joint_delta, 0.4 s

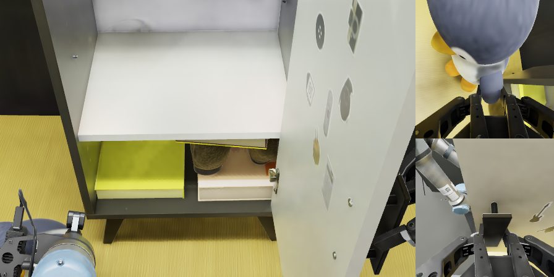R joints -64 -56 -105 -86 136 -61, 241 -138 524, -7 76 -64, 100 9 1, 32. L joints -82 -73 -150 -4 97 -77, 428 279 193, 65 22 -72, 75 -13 64, 33. Camera -110 38 1013, 70 1 -72, 2 -100 0

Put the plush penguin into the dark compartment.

R500500500500500500468 L318354426958578321467
